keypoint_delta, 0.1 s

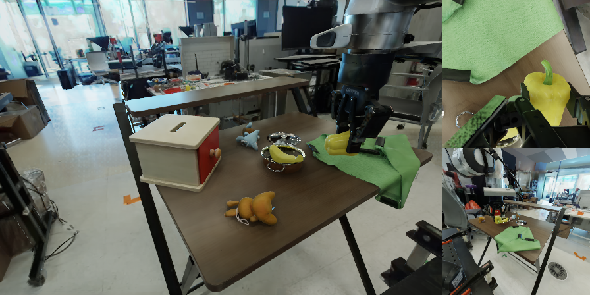R 241 194 385, 1 100 0, 1 0 -100, 42. Camera 279, -2 45 89, 100 4 0

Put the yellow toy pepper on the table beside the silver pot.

R472505474503501457493501538
